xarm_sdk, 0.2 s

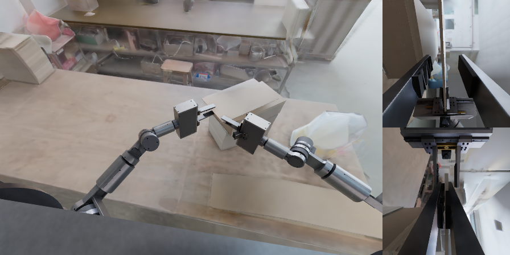R 577 -56 328, 52 85 0, 0 0 100, 2. L 622 3 331, 60 -80 0, 0 0 100, 34. Base. Head 8 52. Camera 61 9 900, 62 9 -78, 14 -99 0
right.set_servo_cartesian([577.4, -55.9, 328.2, 90.0, -0.2, 148.6])
right.set_gripper_position(17)
left.set_servo_cartesian([621.7, 3.0, 331.2, 90.0, -0.1, 36.7])
left.set_gripper_position(302)
base.move(0.0, 0.0, 0.0)
head.move(8.4, 51.5)

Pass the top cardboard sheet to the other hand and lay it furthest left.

right.set_servo_cartesian([577.6, -55.8, 328.0, 90.0, -0.2, 148.6])
right.set_gripper_position(0)
left.set_servo_cartesian([629.8, -6.9, 328.4, 90.0, -0.1, 36.7])
left.set_gripper_position(174)
base.move(-0.2, 0.1, 0.0)
